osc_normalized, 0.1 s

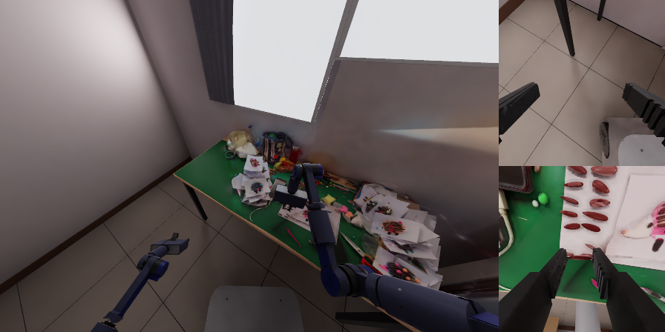R 572 -178 57, -1 0 -100, -33 -94 1, 25. L 463 437 -138, 56 1 -83, 1 -100 0, 82. Base. Camera 176 0 746, 72 3 -69, 2 -100 -2

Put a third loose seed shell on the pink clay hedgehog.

[0.010, -0.024, 0.031, -0.001, -0.008, -0.001, 0.43, 0.000, 0.000, 0.000, 0.000, 0.000, 0.000, -1.00, 0.000, 0.000, 0.000]
